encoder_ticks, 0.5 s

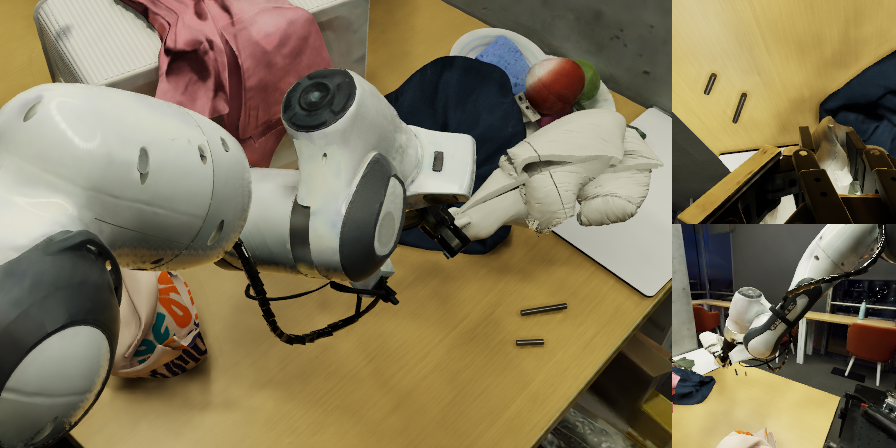R joints 14 46 -8 -92 -20 166 40, 801 97 123, 50 -10 -86, 21 98 1, 27. Camera 234 -299 947, 45 46 -76, 71 -70 0
2205,2575,1955,1006,1826,3938,2498,27

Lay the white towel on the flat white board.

1990,2669,2135,1146,1824,3959,2205,0
